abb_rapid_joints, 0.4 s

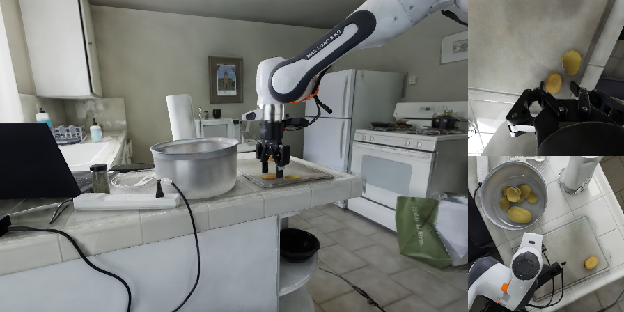R joints -4 23 11 -102 -5 124 -64, 641 70 24, -3 0 -100, -95 30 3, 69. Camera 219 692 243, 67 -71 -21, -73 -68 -3
MoveAbsJ [-3.7,23.4,11.1,-101.9,-5.4,123.9,-63.9], vmax, fine, tool0;
g_MoveTo 69.1;

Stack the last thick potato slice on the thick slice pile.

MoveAbsJ [-3.1,24.7,10.5,-102.0,-6.2,126.5,-62.3], vmax, fine, tool0;
g_MoveTo 69.5;
